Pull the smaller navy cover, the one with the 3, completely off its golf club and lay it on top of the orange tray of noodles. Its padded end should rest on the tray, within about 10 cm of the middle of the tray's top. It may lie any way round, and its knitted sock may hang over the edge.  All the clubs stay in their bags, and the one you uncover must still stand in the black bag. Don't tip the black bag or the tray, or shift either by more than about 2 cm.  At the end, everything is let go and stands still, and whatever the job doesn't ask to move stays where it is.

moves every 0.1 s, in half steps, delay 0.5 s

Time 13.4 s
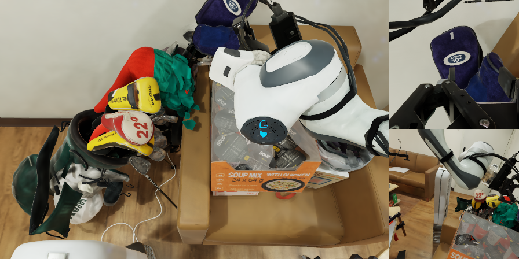C563 R527622379506530595551581471061e581545237

R497542489516494502500
R497532487514496502500
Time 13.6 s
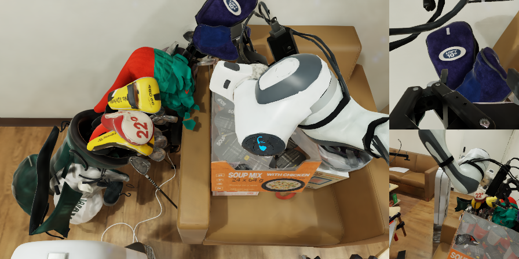C563 R527627378504527596551582475079e580546239

R497528489512498501500
R497522489512498501500
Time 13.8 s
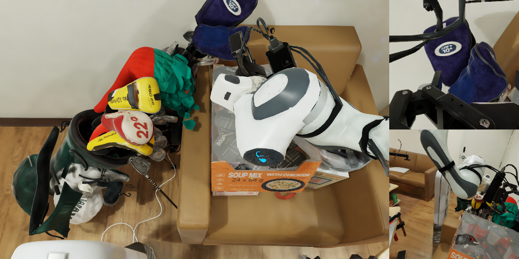C563 R527632378502523597551584479089e578547240

R497518489512498501500
R499518487510498501500
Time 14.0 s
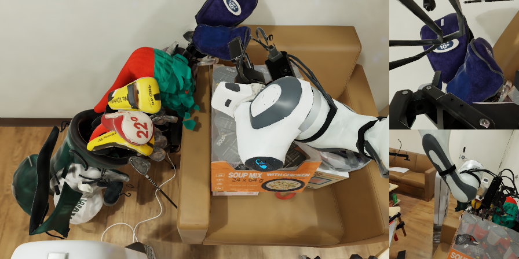C563 R526635378500520598550585483089e577549242

R499518487510498501500
R499516487510498501500
